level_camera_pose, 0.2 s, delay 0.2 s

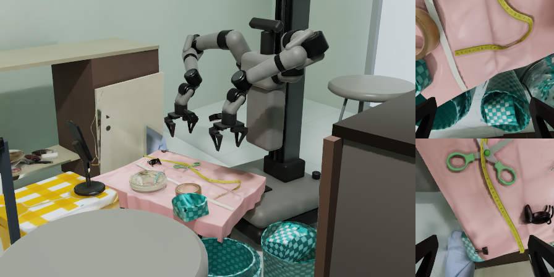R -116 686 1955, -1 100 0, -83 0 -56, 89. L 76 635 1656, -3 100 -1, 84 3 54, 89. Camera 832, 0 34 94, 100 0 0
R471672739499600500417500444089 L519659664497600499584503554089

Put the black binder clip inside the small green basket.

R464677747499600500445499417078 L532665664499600500594501535089
